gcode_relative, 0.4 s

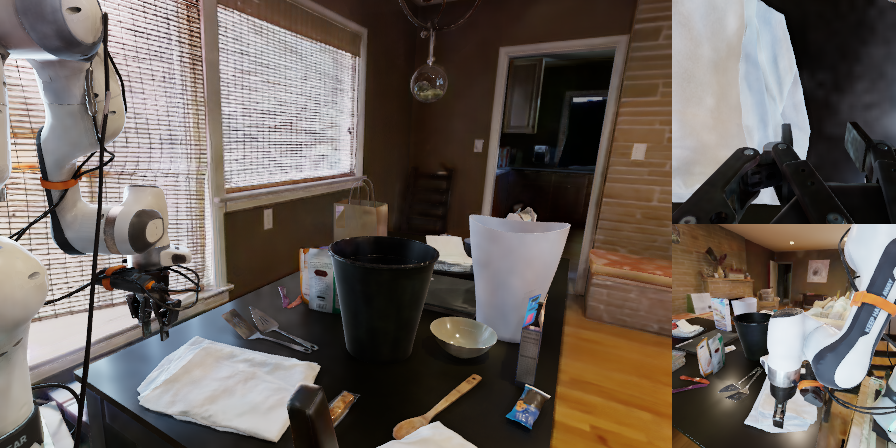R 308 270 85, 0 0 -100, -43 90 0, 47. Camera 4 -600 538, 70 68 -22, 70 -72 2

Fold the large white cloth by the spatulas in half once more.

G91 G1 X-1.5 Y0.9 Z-20.3 A0.0 B0.0 C0.0 S47.1
